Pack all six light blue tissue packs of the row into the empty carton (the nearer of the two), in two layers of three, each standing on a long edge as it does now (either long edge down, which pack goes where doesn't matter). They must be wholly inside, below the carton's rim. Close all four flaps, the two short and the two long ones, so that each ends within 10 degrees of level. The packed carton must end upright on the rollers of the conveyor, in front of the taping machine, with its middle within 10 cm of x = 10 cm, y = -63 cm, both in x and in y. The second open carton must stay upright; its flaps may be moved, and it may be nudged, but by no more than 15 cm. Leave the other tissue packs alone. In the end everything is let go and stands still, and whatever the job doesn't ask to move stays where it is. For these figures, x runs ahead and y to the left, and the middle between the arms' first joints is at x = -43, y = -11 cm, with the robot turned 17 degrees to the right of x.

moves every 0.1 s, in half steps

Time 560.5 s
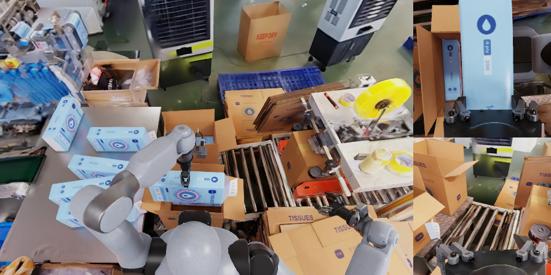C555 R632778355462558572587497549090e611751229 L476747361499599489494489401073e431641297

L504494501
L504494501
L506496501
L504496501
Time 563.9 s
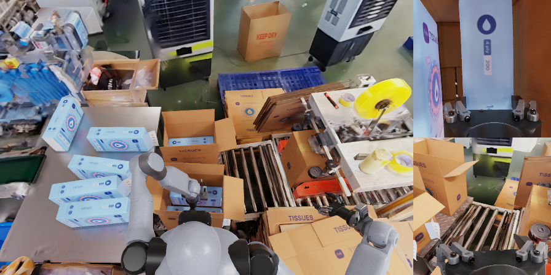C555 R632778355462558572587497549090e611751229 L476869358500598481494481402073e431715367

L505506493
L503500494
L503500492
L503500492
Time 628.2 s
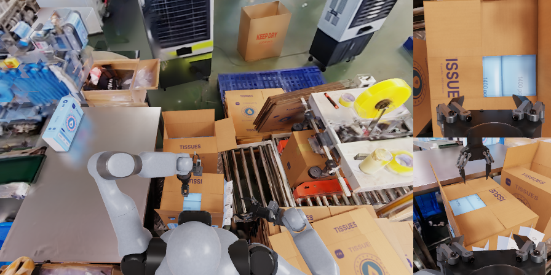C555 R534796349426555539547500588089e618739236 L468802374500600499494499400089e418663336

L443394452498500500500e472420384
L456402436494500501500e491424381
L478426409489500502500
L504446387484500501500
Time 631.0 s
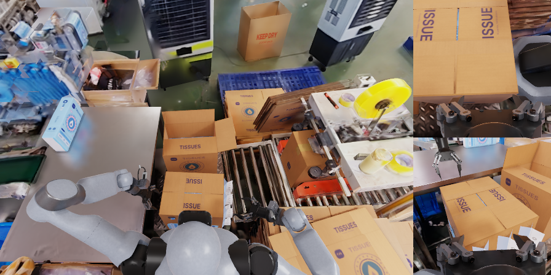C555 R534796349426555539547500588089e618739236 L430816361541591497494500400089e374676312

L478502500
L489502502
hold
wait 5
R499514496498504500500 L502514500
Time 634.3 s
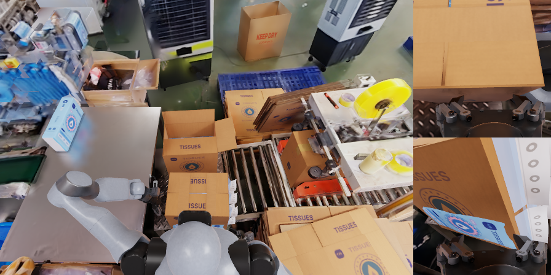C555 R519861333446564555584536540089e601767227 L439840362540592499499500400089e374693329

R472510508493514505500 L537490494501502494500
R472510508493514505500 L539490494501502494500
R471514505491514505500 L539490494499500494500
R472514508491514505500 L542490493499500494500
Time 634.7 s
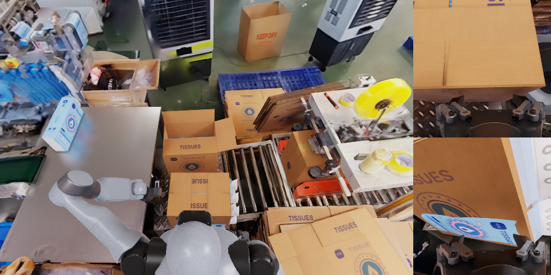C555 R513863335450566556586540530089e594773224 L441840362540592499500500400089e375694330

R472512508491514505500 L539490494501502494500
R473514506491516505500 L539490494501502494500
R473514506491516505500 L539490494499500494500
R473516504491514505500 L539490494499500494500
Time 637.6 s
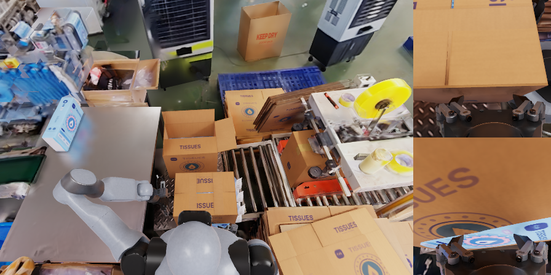C555 R502870344458573553587549502090e578790229 L449840362541591501503500400090e376696333

R520486540506502499500e531506531 L524496504
R520486540506500499500 L525494506499500496500
R520486538506502499500 L525494506
R520486538506502499500 L525494508
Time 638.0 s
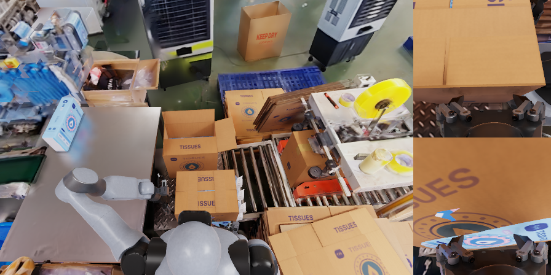C555 R504870347458573553587549503090e582791233 L451840364541591501503500400090e377696335

R519486535506502499500e524502526 L523494508
R521488536506502499500e530502529 L523494508
R519488535506502499500 L523494508
R519488535504502499500 L525496508
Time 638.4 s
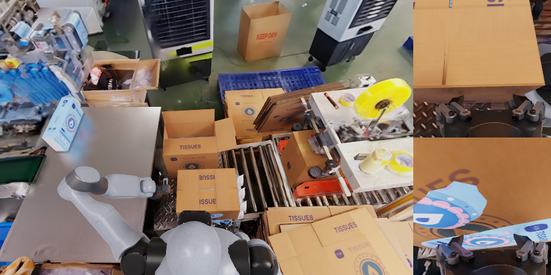C555 R506870350457573553587549503090e586791237 L453840366541591501504500400090e378697337

R521488536 L525496508500500498500
R522488538507504497500e524500528 L525494508
R520488538506504499500e527498531 L525492508
R519488535506502499500 L525494508
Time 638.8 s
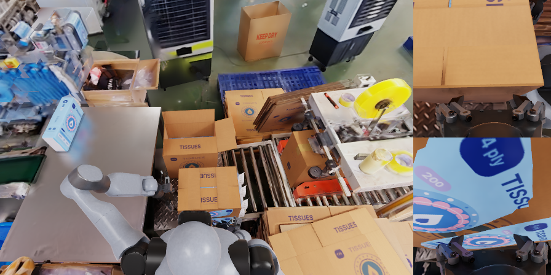C555 R508870353457573553587549503090e590791241 L455840368541591502504500400090e380697338

R519488535506502499500 L525494508
R519488535 L525494510
R521488536e520500526 L525494510499500496500
R521488536e523498530 L525494508
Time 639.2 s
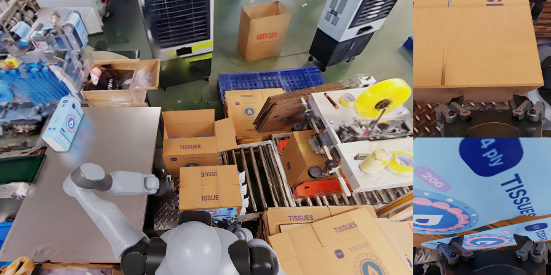C555 R510870355457573553587549503090e592791243 L457840371541591502505500400090e382697340

R519488535507500497500 L525494508
R517490535 L525494510
R519490535 L525494510
R519488533 L527494510
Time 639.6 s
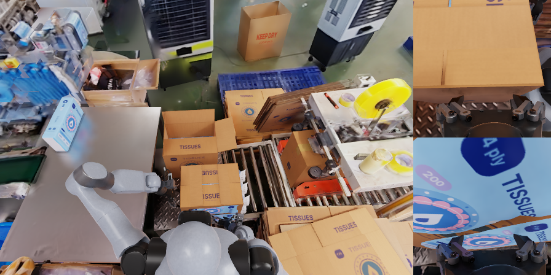C555 R511870358457573553588548505090e594791247 L458840373541591502505499400090e383698342

R521488534e520496526 L527494508501500496500
R521488536e523494530 L527494508
R519488535 L527494510
R517488535 L525494510
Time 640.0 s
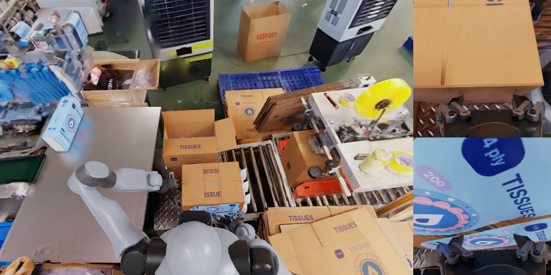C555 R513870361457573553588548505090e597790250 L460840375541591502506500400090e385698343

R517488535 L525494510
R519488535e517496523 L525492508
R521488536504500499500e518494527 L527492508501500496500
R521488536507500497500 L529494509
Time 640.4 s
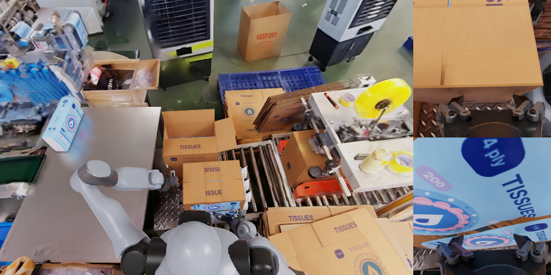C555 R515870363457573553588548505090e599789254 L462840377541591502507500400090e386699344

R519488535506502499500 L527494510
R519488535 L527494510
R521488536e515494523 L529492511
R521488536e518492525 L527492510
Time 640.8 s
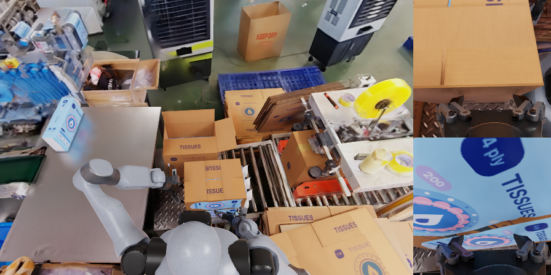C555 R517870366456573553587548506090e601789256 L463840380541591503507500400090e388699346

R521488536 L527492510500500498500
R519488533 L527494510
R519488533504500499500 L527494508e503510507
R519488533 L527494508e501510504
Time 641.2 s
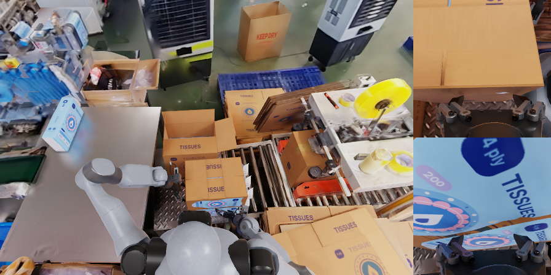C555 R518870368456573553588548507090e602788259 L465840382540592503508500400090e389700347

R521488536 L529492511
R521488536506504499500e515494523 L529492511
R521488536506502499500e516492525 L529492511
R519488533 L529492511501500496500
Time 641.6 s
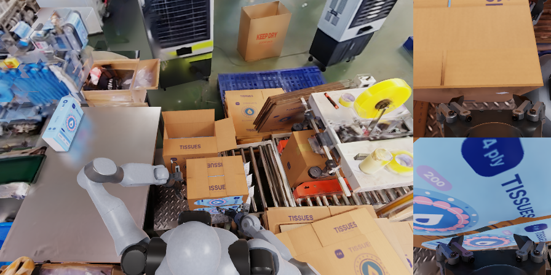C555 R520870371456573553588548507090e604787262 L467840384540592503508500400090e390701348

R519490533 L527494508
R517490533 L527494508
R519488533 L529492511
R521488536e513492522 L529492511
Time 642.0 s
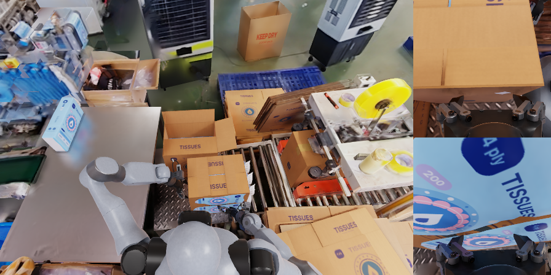C555 R522870374456573553587548507090e605787264 L468840387540592503509500400090e391701350

R521486536e514490527 L529492511
R519488535505502497500 L529494509
R519488533 L529494509501500496500
R519488533 L529494509
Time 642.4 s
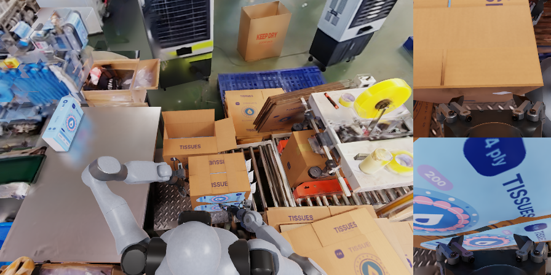C555 R524870376456573552588547507090e607786267 L470840389540592504509500400090e393702351

R517488533 L529492509
R519488535e511492520 L529492511
R519486535506500499500e513490522 L529492511
R517486533506500499500 L529492509
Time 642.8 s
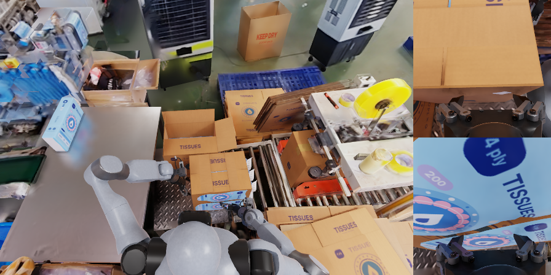C555 R526870379456573552588547508090e608785270 L472840391540592504510500400090e395702352

R517488531 L527494506
R517488531 L529494507
R517486533504502499500 L529492507499500496500
R517486533506502499500e511490520 L529492507
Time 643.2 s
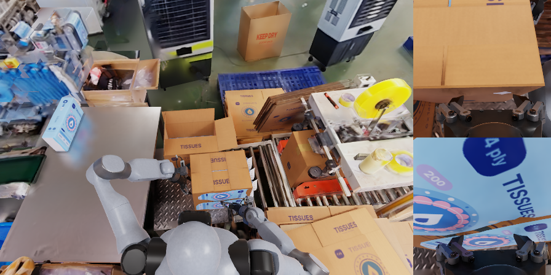C555 R527870381456573552588547509090e608785271 L473840393540592504510500401090e396703353

R517484533506504499500e513488520 L529490507
R515486533506502499500 L529492507
R515486533 L527492506
R517486533 L529492507
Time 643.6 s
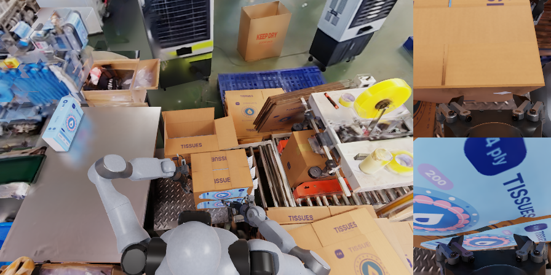C555 R528870382456573552588547509090e610783273 L474840395540592504511500401090e397703354

R515484533 L529492507
R515484533 L529492507
R513484531 L528492503
R512484528e506494513 L524492500
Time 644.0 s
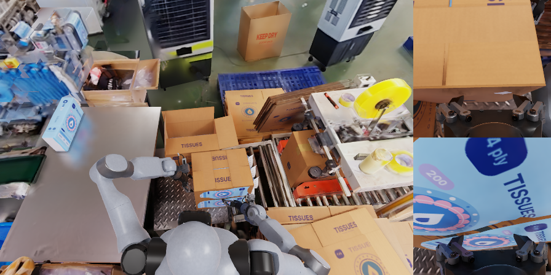C555 R529870384456573552588547509090e610783274 L475840396540592504511499401090e398704354

R510486526e506494511 L523492498
R510486524506504499500 L523492496
R510484524506504499500 L523492496
R510484524506504499500 L523492498
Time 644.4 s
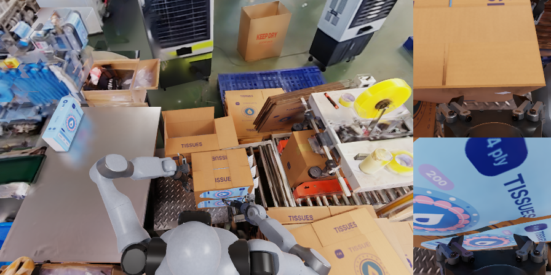C555 R529870384456573552588547510090e611782275 L475840396540592504511499401090e398704354

R510484524504504499500 L523492496
R510484524504504499500 L523492496
R510484526506502499500 L523492498
R510484526506502501500 L523492496
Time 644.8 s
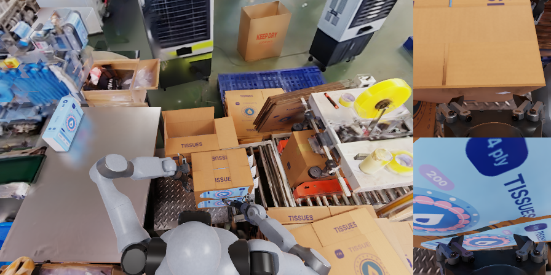C555 R529870384456573552588547509090e611782275 L475840396540592504511499401090e398704354

R509484530506502501500 L525492498
R511484532506504499500 L525492498
R512484536506504499500 L514500498505502495500
R510484538506504499500 L503510494509502493500
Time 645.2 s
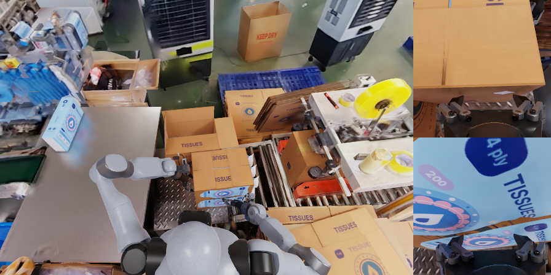C555 R530870385456573551588547510090e611783276 L476841397541591507511502401090e397705354

R510484540506504499500 L482530497513502492500
R508482540506504499500e503496521 L466548499515502494500
R508482540506504501500e504494523 L464566523517500497500
R508480540508504501500 L476570547519500497500
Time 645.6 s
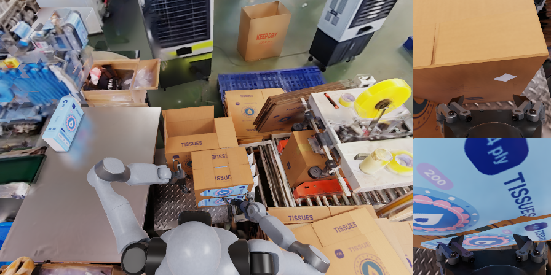C555 R529870387456574551588547509090e611782279 L471850401546587518510515402090e394712354

R509480542508504499500 L482572564521500497500
R509480542506504499500 L484570564521502495500
R509480544506504499500 L486574561521502495500
R507480542508504501500 L486580559521500497500
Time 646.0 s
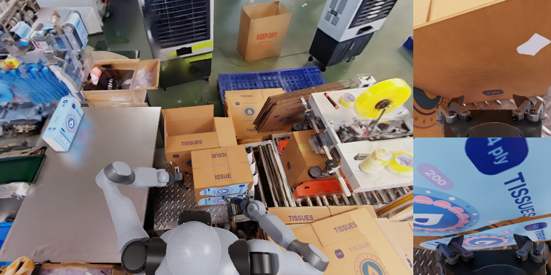C555 R529870389456574551588546509090e610783281 L468864415549582531509530405090e397725357

R507480542508504501500e503496521 L496588540516500499500
R507480542506504499500e504494523 L500594526512500498500
R509480542506504499500 L506598511511500498500
R510480540508504499500 L506596503508500499500
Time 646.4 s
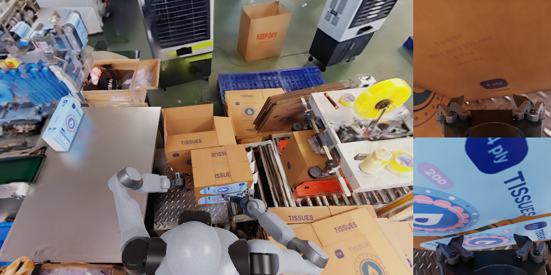C555 R529870391456574551588546509090e610782283 L468882420550578538510539408090e403742359

R508480536508504501500 L507572497
R507480532508504501500 L504548501504500501500
R507480532506504499500 L503520507e523516506
R507480532506504499500e502496511 L504508499e519502507
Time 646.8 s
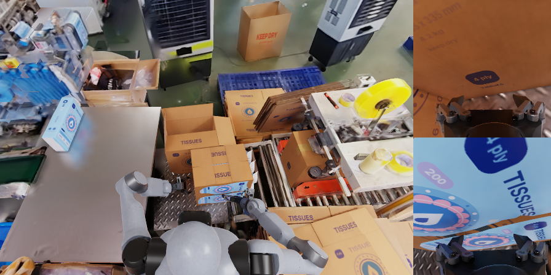C555 R529870392456574551588546509090e610783283 L469890419550577540510540409090e407750358

R507480530506504501500e502494511
R508480528508504501500
R508480528508504501500
R508480528508504499500
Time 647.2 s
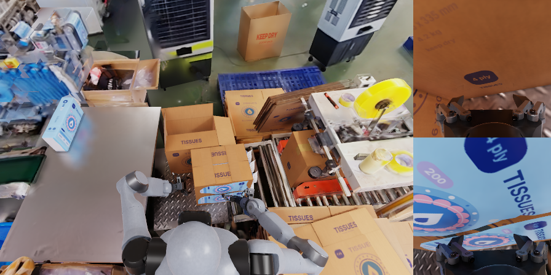C555 R529870392456574551588546509090e611782284 L469890419550577540509541409090e408750359

R508480528506504499500
R508480528506504501500
R508480528506502501500
R508480528506502501500
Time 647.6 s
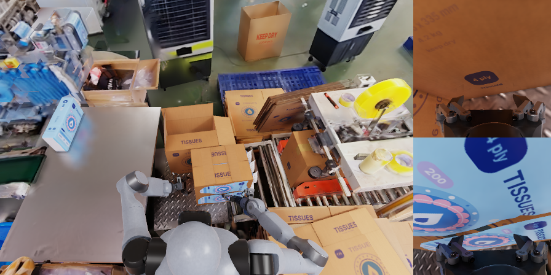C555 R529870392456574551588546509090e611782284 L469890419550577540509541409090e408750359

R510480528506504499500
R508480528508504499500
R508480528508504501500
R508480528508504501500
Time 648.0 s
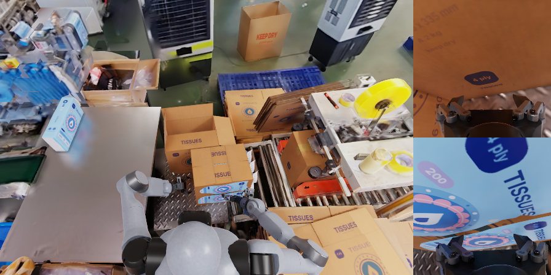C555 R529870392456574551588546509090e611782284 L469890419550577540509541409090e408750359

R508480528506504501500
R508480528506504501500
R508480528506504501500
R515470521506504499500 L508500501494500497500
R520462513506504499500 L514500500489500492500
R526446500506502501500 L519498505487500490500
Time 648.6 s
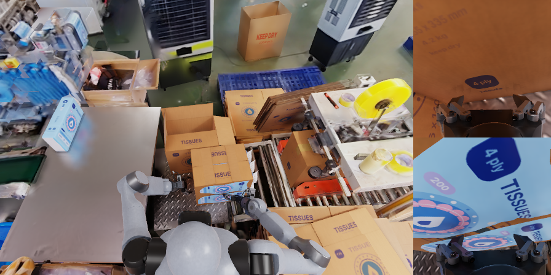C555 R531868392457573552588546509090e612781283 L471890419553577536510537408090e409750359

R529440484 L520502503485500492500e523508506
R527442468 L522500504489500492500e527502508
R520452455 L515498505494502497500
R518452452 L522492504
